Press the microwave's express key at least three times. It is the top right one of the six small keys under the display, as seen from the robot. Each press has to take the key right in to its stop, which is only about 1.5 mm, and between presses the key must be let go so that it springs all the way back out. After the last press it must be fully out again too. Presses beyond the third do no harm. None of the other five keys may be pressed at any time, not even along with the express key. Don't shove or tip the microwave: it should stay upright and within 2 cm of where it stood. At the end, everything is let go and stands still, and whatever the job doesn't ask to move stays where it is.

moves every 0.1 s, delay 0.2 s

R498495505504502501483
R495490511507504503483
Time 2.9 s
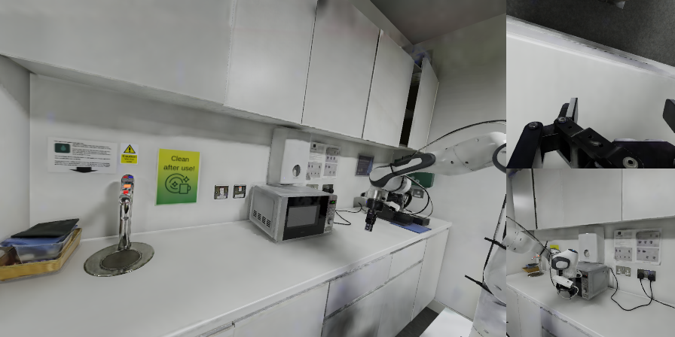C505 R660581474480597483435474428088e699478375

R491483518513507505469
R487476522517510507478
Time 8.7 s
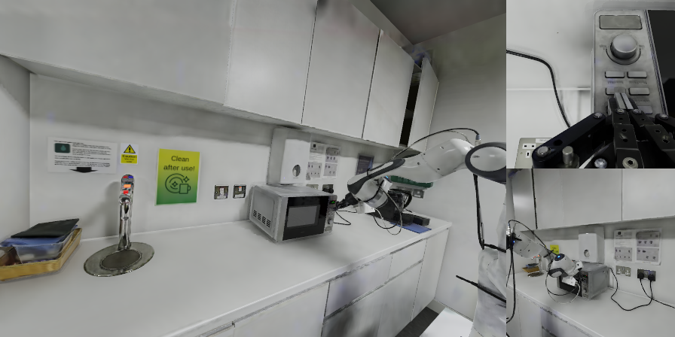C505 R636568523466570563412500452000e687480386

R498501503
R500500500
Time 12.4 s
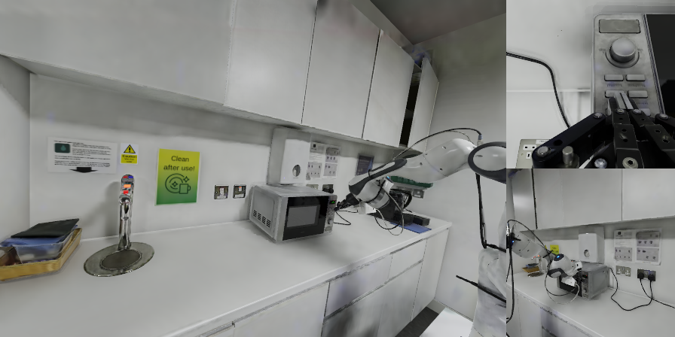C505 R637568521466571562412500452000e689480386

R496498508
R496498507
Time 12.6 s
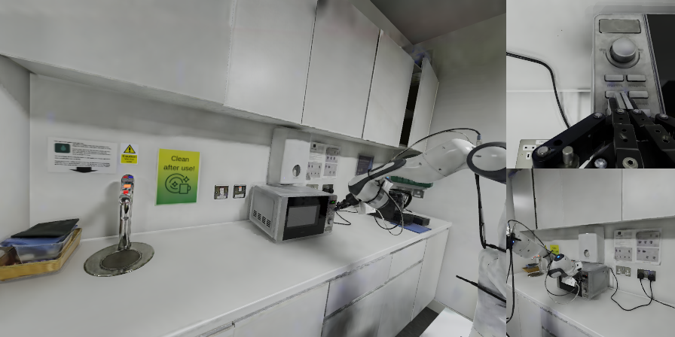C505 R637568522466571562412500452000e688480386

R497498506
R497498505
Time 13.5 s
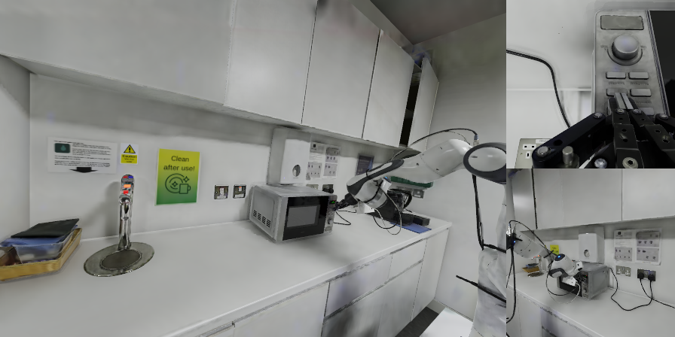C505 R636568523467571563412501453000e687480387

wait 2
R501499497
R502499495
R503499494499500500500
R503499494
R503499494
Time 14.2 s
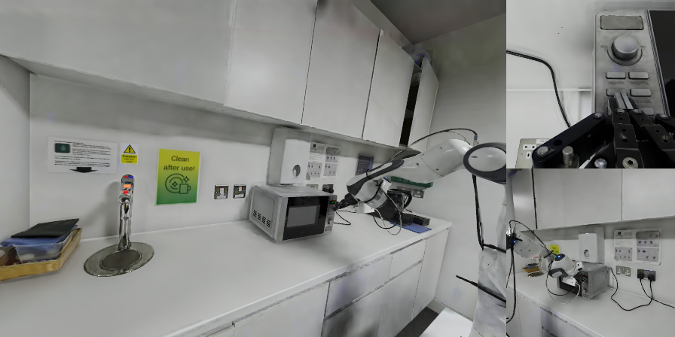C505 R636568523467571563412501453000e687480387

R502498494
R502498494
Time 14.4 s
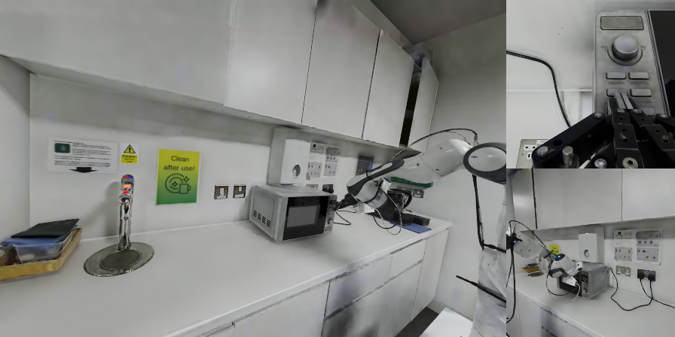C505 R637568523467571563412500453000e687480387

R502498494
R502498494
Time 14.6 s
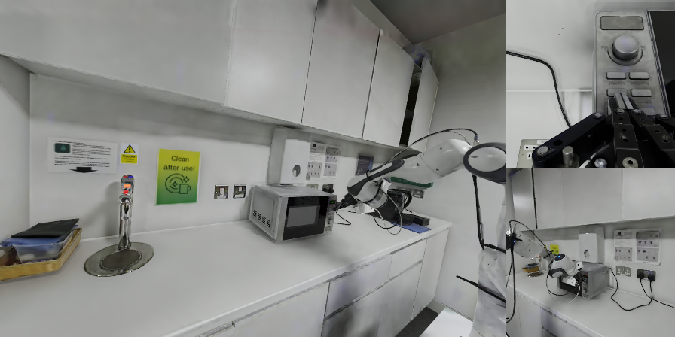C505 R637568523467571563412500453000e687480387

R502498494
R502498494
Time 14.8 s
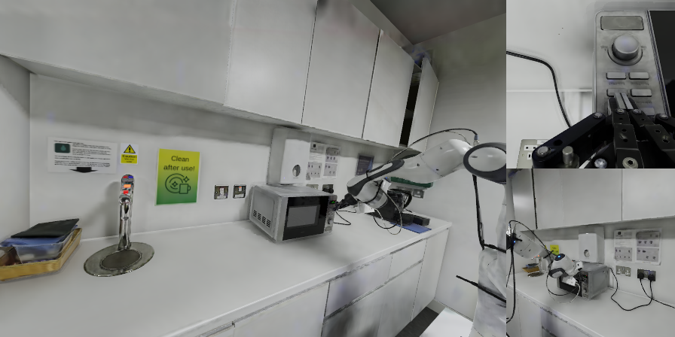C505 R637568523467571563412500453000e687480387

R503498493
R503498492
R503498492
R503498491
R502499491
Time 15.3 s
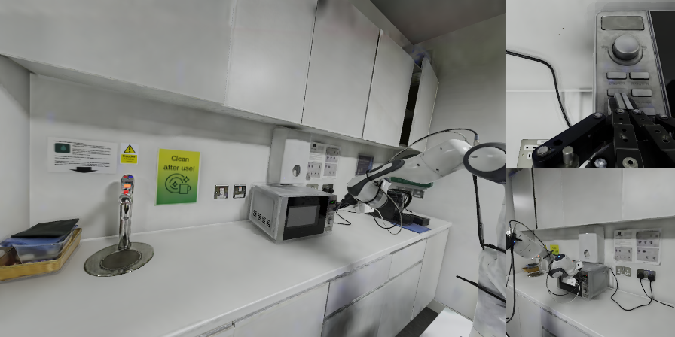C505 R637568523468571563412501453000e687480387

R502499492
R502499492
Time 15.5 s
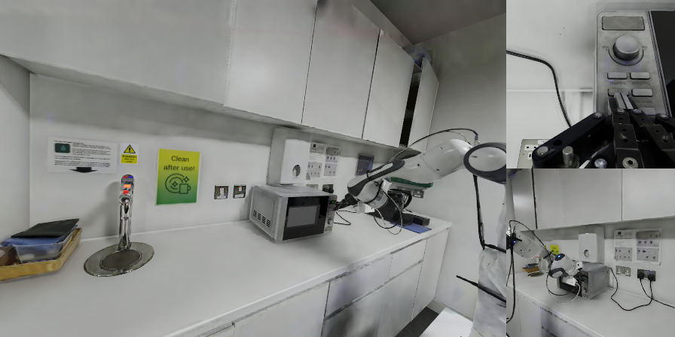C505 R637568523468571563412501453000e687480387

R502499492
R501499493
R501500494
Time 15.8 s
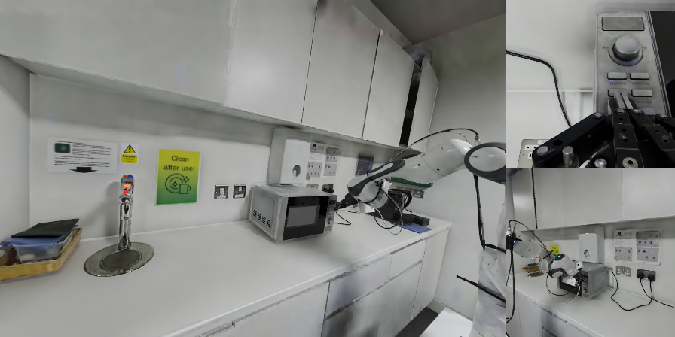C505 R637568523468571563412501453000e688480386

R501500495
R500501497
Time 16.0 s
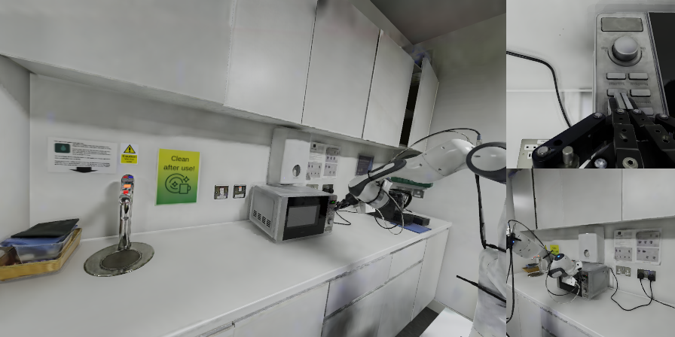C505 R637568522467571562412500453000e688480386

hold
hold
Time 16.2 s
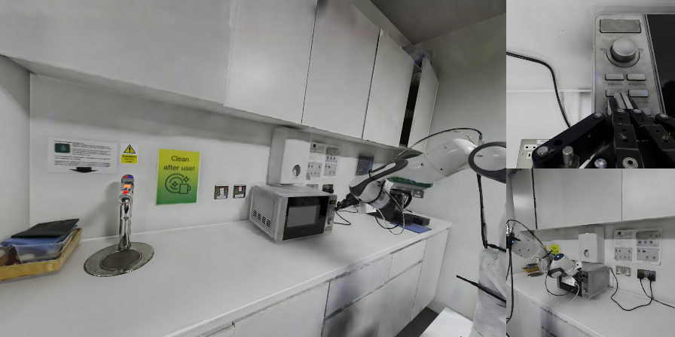C505 R637568521467571562412500453000e689480385

hold
R500500502
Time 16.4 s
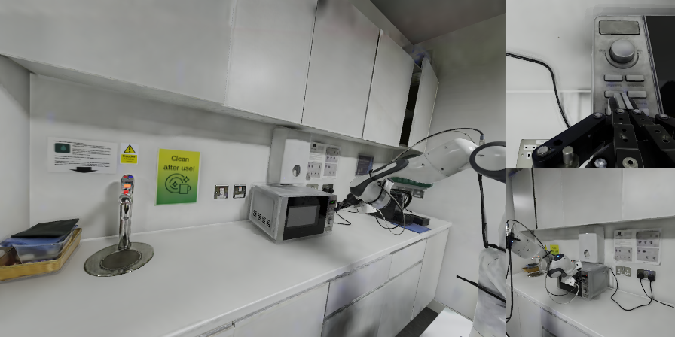C505 R637568521467571562412500452000e689480385

R500500502
R500500502
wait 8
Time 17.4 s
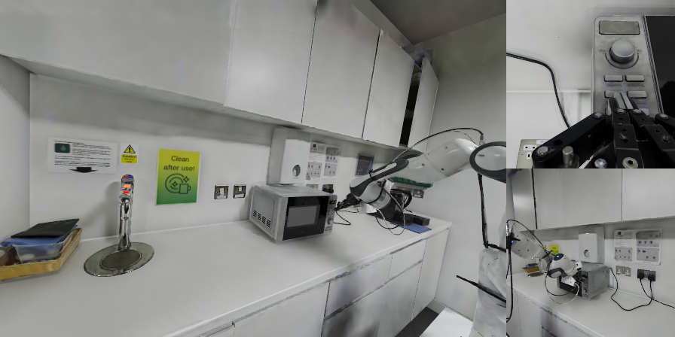C505 R637568521467571562412500453000e689480385

hold
R498500504
R497500507
R496501508
R496501508
R496502508
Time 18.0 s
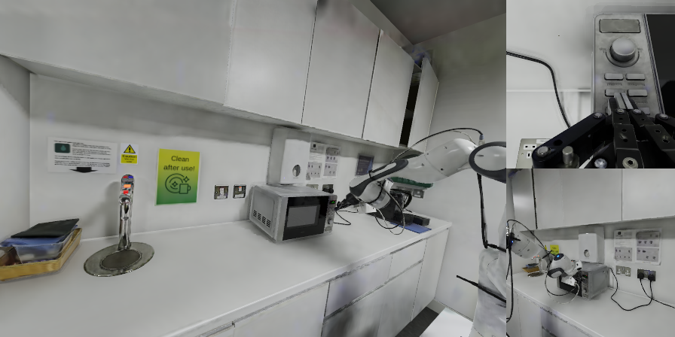C505 R637568521467571562412501453000e689480385

R496501506
R497501505
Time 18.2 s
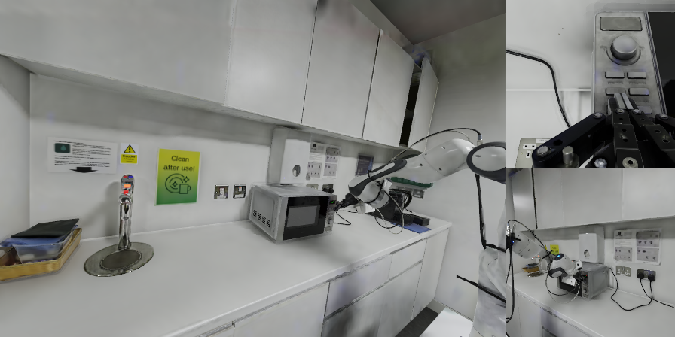C505 R637568522467571562412501452000e688480386

R498501504
R498500503
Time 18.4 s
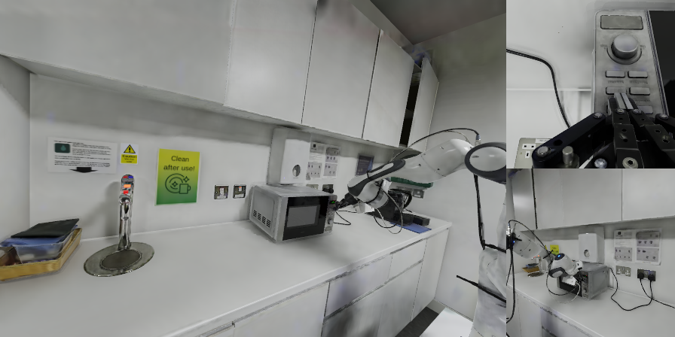C505 R636568523467571562412501452000e688480387

R498500503
R498500504
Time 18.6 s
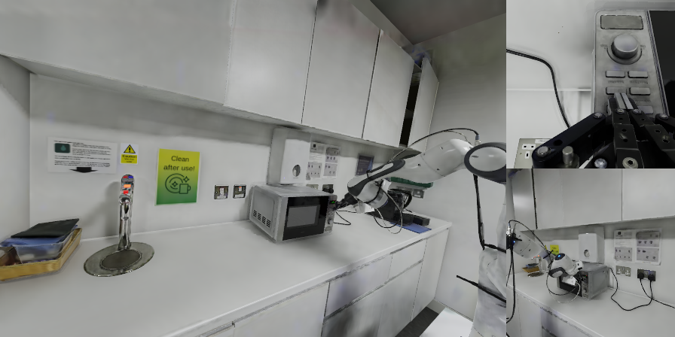C505 R636568523467571562412501452000e687480387

R498500504
R500500500
hold
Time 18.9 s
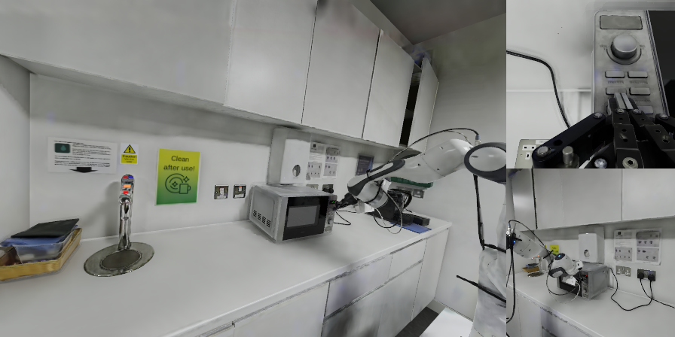C505 R636568523467571562412500453000e687480387

hold
hold
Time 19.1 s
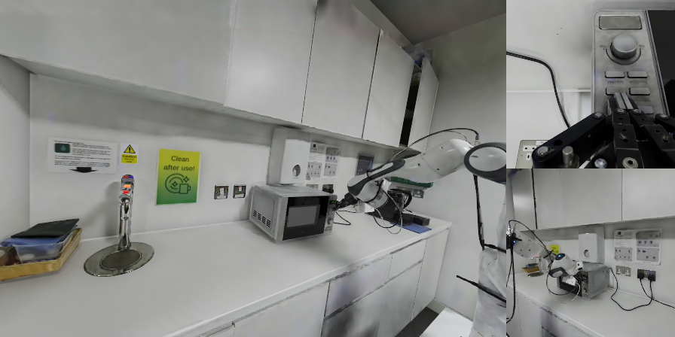C505 R636568523467571562412500453000e688480387

R503499494
R506499488
R512490478
R518482467
R523470456
R526461447
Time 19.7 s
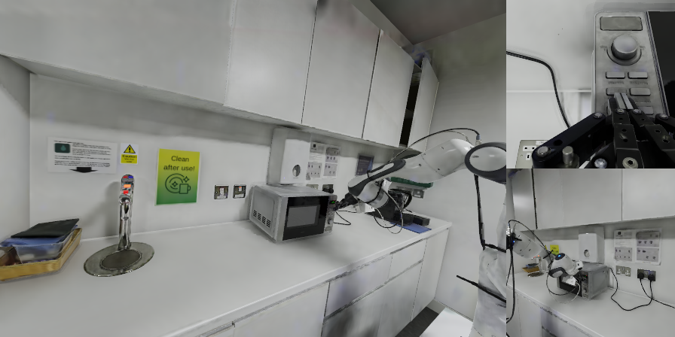C505 R637568523468572562412501453000e689480386

R524460445499500502540
R522462445499499502540
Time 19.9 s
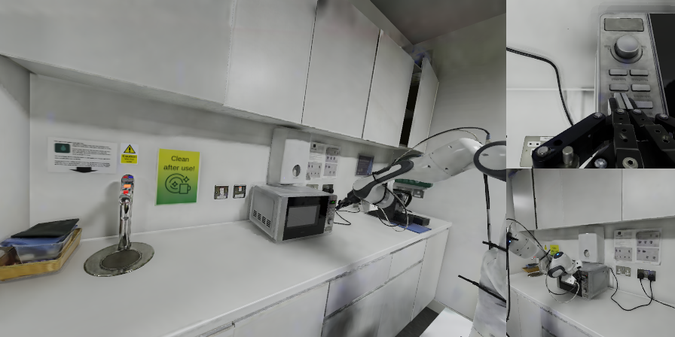C505 R640564520469571562412502453000e693479382

R517472453499499501540
R513481461499499500540
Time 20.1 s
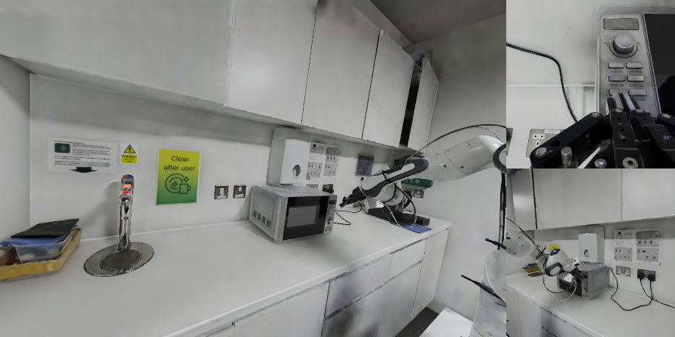C505 R643558515468571562412501453008e698478374

R508493471499500500540
R505500479499500500540
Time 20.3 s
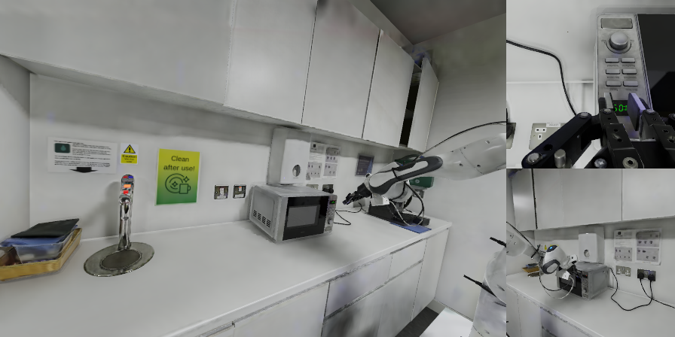C505 R645552510467571562412500453026e702478367

R503504484499500499540
R503505486499500499540
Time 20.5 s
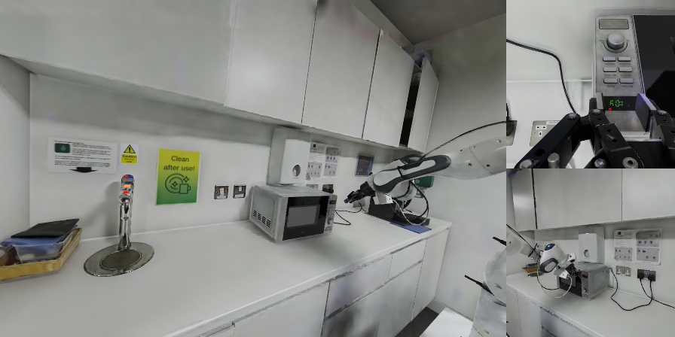C505 R646550507466571562412499453043e704478364

R502504487500500499532
R502503488500500499524
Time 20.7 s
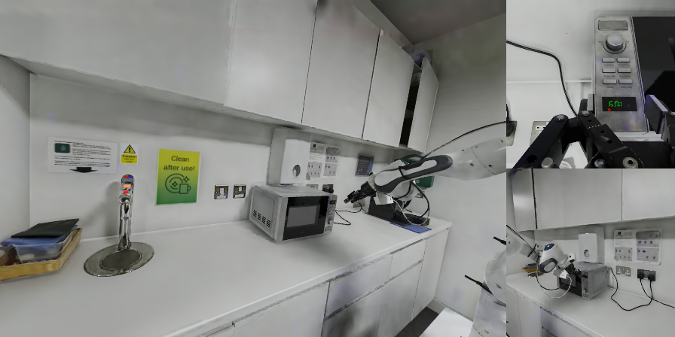C505 R646550507466571562412499453060e704478363

R502502489500500499515
R502500492500500500506
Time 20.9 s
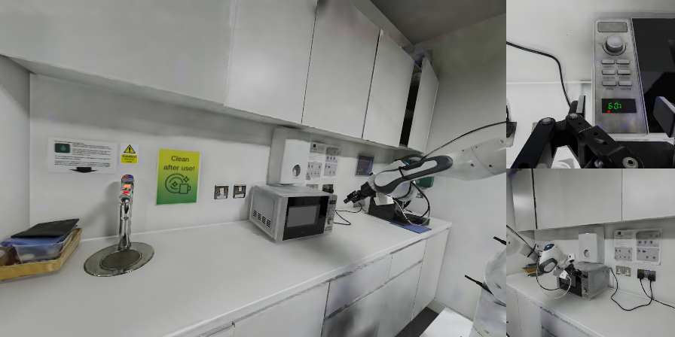C505 R646551506466571562412500453077e704478363

R502499495
R501499498
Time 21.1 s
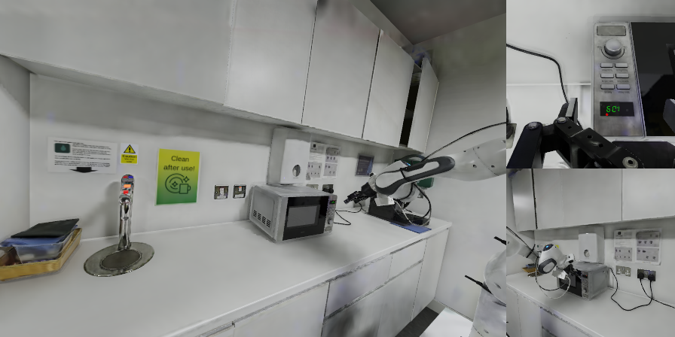C505 R647551504467572562412500453088e705478362

hold
hold
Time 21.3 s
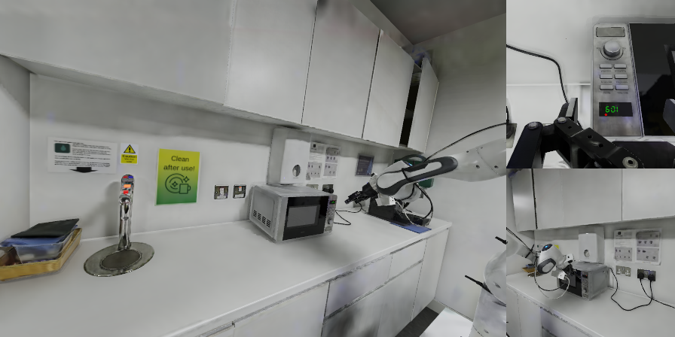C505 R647551503467571562412500453088e705479361

R500501502
R500501502
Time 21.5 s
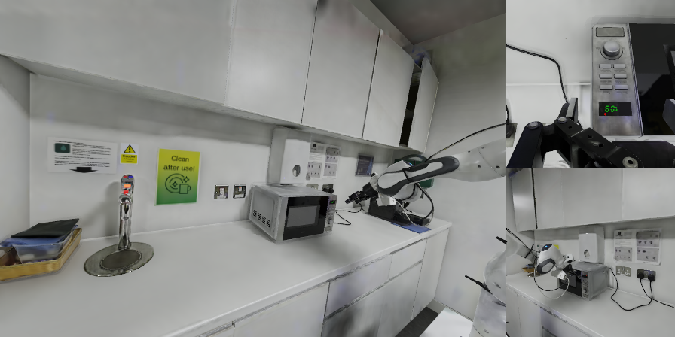C505 R647551503467571562412500453088e706479360

R500501502
R500501502
R500501502
R500501502
R500501502
R500500502
R500500502
R500499502
